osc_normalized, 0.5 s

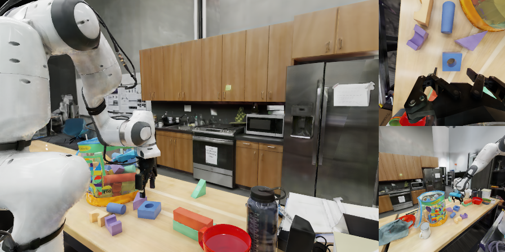R 456 96 98, -1 -1 -100, 97 26 -1, 88. Camera -173 -478 490, 86 50 -14, 50 -87 -3

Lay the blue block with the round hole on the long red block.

[0.003, 0.005, -0.005, 0.000, 0.000, 0.000, -0.99]
